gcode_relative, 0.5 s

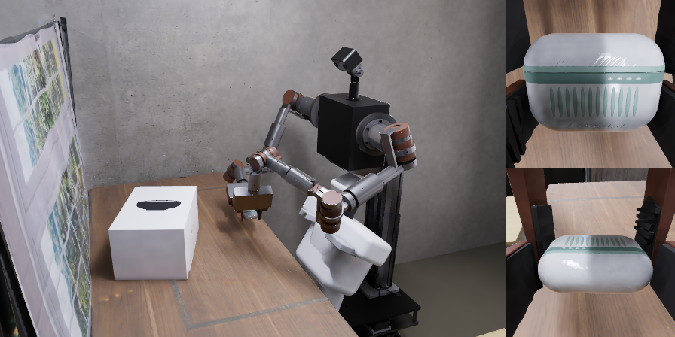R 486 134 139, 15 92 -36, 99 -16 1, 62. L 492 168 131, -6 -39 -92, -99 17 0, 61. Camera 1037 1672 915, -33 -88 -34, -94 35 0

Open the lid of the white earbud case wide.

T1 G91 G1 X-4.6 Y-7.3 Z-2.4 A5.1 B-0.3 C0.2 S58.9
T2 G91 G1 X-1.8 Y-2.8 Z2.0 A0.0 B0.1 C0.0 S50.0
